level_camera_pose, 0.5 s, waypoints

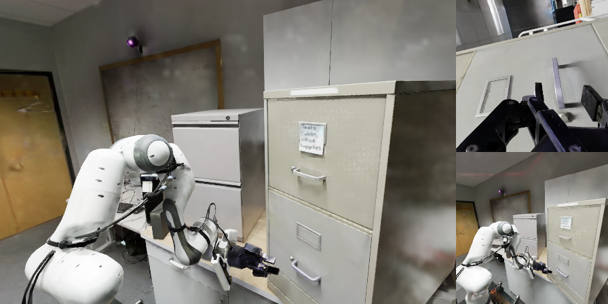R 123 542 640, 83 -14 -54, 26 95 16, 48. Camera 756, -1 23 97, 100 5 0
R531636410583486446526595516048

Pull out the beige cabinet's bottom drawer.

R547634403582487445526595516042
